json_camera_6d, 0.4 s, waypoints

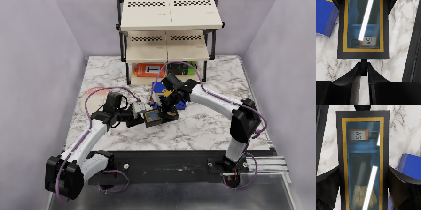R 13 50 888, -64 54 54, -26 -82 50, 71. L -81 77 881, 81 8 58, 28 82 -50, 9. Camera 929, 0 -51 -86
{"right": {"position": [0.013, 0.050, 0.888], "rotation": [-0.719, -0.179, -0.672, -0.265, -0.823, 0.502], "gripper": 0.071}, "left": {"position": [-0.081, 0.077, 0.881], "rotation": [0.514, -0.572, -0.640, 0.282, 0.817, -0.503], "gripper": 0.009}}

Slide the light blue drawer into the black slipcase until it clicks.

{"right": {"position": [0.004, 0.046, 0.881], "rotation": [-0.695, -0.179, -0.696, -0.272, -0.831, 0.485], "gripper": 0.057}, "left": {"position": [-0.078, 0.071, 0.878], "rotation": [0.497, -0.564, -0.659, 0.281, 0.823, -0.493], "gripper": 0.040}}
